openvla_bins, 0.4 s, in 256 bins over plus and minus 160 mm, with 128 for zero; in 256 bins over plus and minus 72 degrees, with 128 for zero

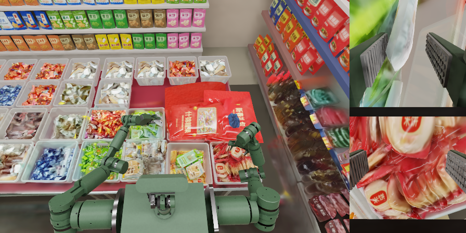R 408 228 1270, 2 51 86, 92 33 -22, 82. L -141 29 1540, 51 3 86, 72 -55 -41, 43. Camera 1403, 0 -55 -83

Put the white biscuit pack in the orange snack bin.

128 128 128 128 128 128 255 131 127 129 128 128 128 111
